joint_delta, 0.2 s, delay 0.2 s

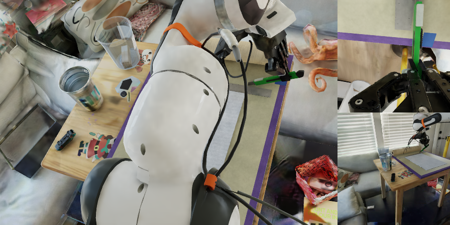R joints -10 37 -4 -63 -21 93 90, 663 -263 69, -20 -35 -92, 97 -22 -13, 7. Camera 151 -179 724, 51 26 -82, 13 -97 -22

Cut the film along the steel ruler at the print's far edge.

R489513498523504490482493
